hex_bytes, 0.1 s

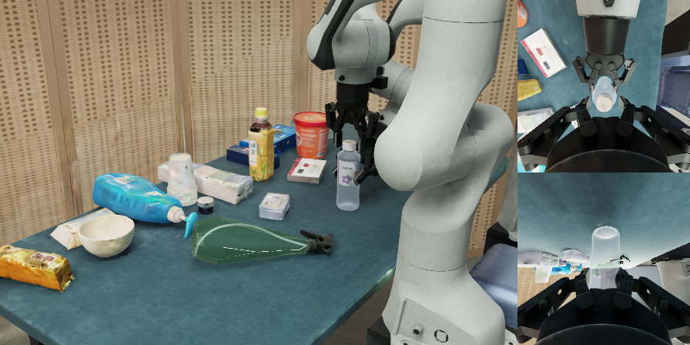R 220 569 1354, -62 45 -64, 72 1 -70, 52. L 218 486 1350, 1 100 0, 74 -1 -67, 57. Camera 654, 0 38 92, 100 0 0

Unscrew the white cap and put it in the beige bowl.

800800800800800800DA97FE7FE7FB800800800556
